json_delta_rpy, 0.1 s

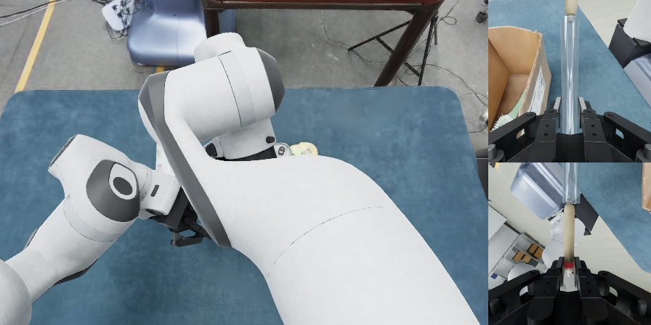R 365 -77 303, -75 -33 -57, 62 -64 -44, 12. L 393 46 177, -20 -68 -71, -96 28 0, 19. Camera 257 -17 873, 39 0 -92, 3 -100 1

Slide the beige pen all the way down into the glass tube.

{"right": {"grip": 0.00}, "left": {"grip": 0.00}}
